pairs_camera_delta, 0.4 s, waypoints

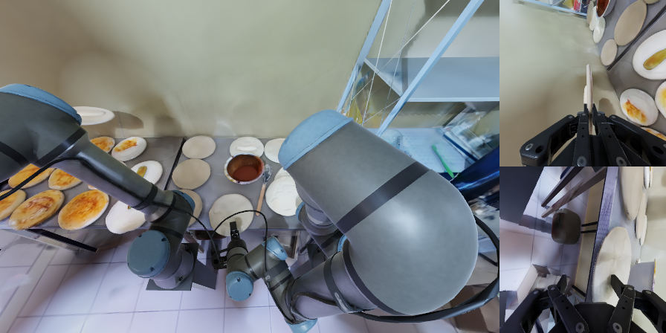R -66 300 773, -14 -11 98, -16 -98 -13, 88. L -762 -188 672, 55 -39 74, -19 80 56, 10. Camera 771, -1 -62 -78

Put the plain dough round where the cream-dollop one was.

R: position x=+3 y=+5 z=-6 rotation rx=-0.2 ry=+0.1 rz=-0.1 | L: grip=-10
